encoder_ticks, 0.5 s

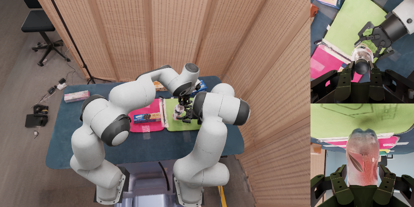R joints -5 27 -19 -137 77 96 -30, 431 -195 96, 15 94 -30, -99 16 -1, 61. L joints -25 15 -23 -105 8 119 -46, 435 -195 256, 1 1 -100, -76 -64 -1, 26. Camera -122 -37 1183, 50 1 -86, 3 -100 0
1997,2354,1837,488,2920,3136,1706,61,1758,2223,1789,851,2135,3407,1526,26

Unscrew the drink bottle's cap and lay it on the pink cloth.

1996,2355,1837,484,2920,3145,1703,22,1763,2201,1789,852,2115,3384,1536,0
